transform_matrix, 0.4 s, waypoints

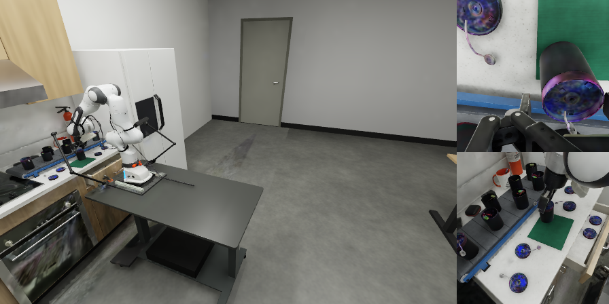R 521 33 264, 30 6 -95, -17 98 1, 76. Camera -1264 1089 1081, 33 -83 -45, -93 -37 0
matrix: -0.938 -0.174 0.300 0.521 -0.164 0.985 0.059 0.033 -0.306 0.006 -0.952 0.264; gripper: 0.076

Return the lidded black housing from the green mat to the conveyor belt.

matrix: -0.849 -0.177 0.498 0.520 -0.153 0.984 0.090 0.037 -0.506 0.000 -0.863 0.246; gripper: 0.077
